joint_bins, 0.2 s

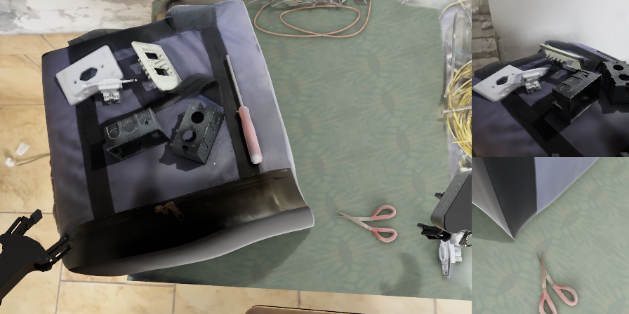R joints 15 74 -101 -115 -108 -77 161, 303 -203 254, 23 34 -91, 86 -51 3, 60. L joints 24 -78 20 101 70 105 -142, 238 418 473, 75 -31 -58, -38 -92 0, 62. Camera 156 0 1202, 25 17 -95, 4 -99 -16

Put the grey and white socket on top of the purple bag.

113 128 127 145 136 138 87 252 128 128 128 128 128 128 128 255
